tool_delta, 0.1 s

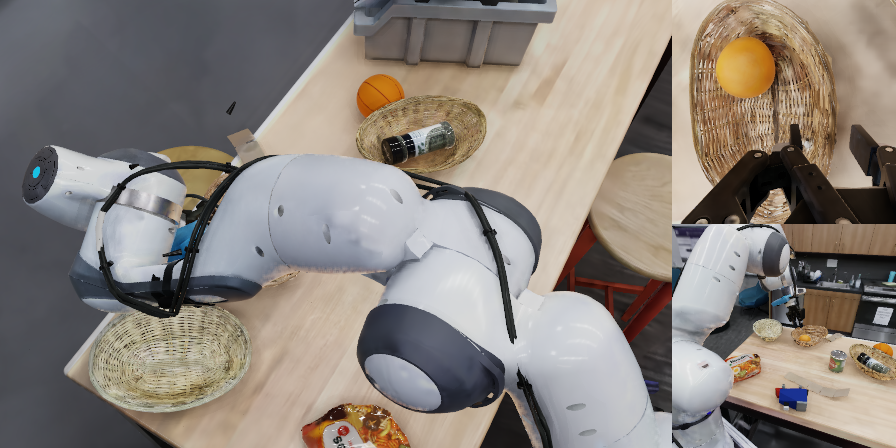R -198 929 495, 41 89 20, -78 46 -43, 44. Camera 997, 0 87 50, 100 0 0

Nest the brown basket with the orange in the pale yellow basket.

R497505511500499501499
